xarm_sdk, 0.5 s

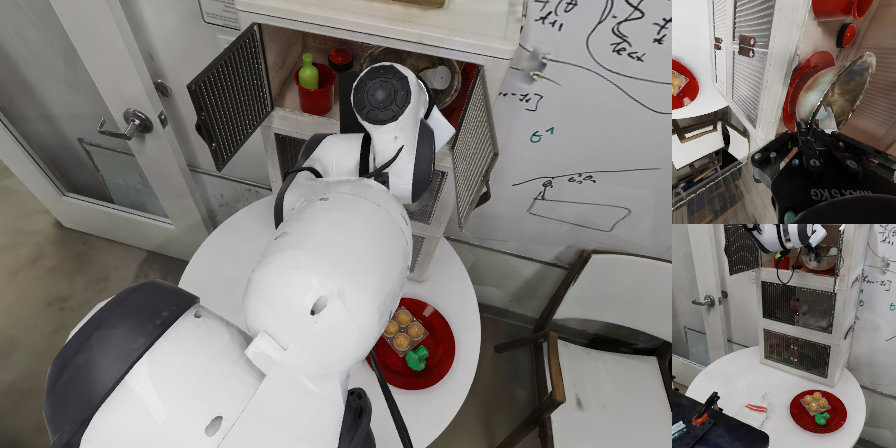R 799 -208 649, 70 -10 -71, 71 22 67, 10. Camera 162 -232 1224, 52 14 -84, 27 -96 0
arm.set_servo_cartesian([799.3, -208.3, 648.5, 136.7, 13.1, 95.5])
arm.set_gripper_position(94)

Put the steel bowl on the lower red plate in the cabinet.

arm.set_servo_cartesian([854.9, -218.5, 610.6, 141.4, 13.9, 93.7])
arm.set_gripper_position(0)
